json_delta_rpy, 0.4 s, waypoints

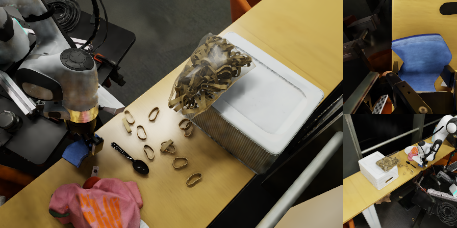R 445 -167 50, -3 -27 -96, 97 -23 4, 64. Camera 821 -320 900, -21 40 -89, 87 49 1

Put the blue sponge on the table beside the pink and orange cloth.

{"arm": {"position": {"x": -1.5, "y": -11.0, "z": -22.9}, "rotation": {"roll": -0.4, "pitch": 0.1, "yaw": 0.6}, "grip": 0.26}}
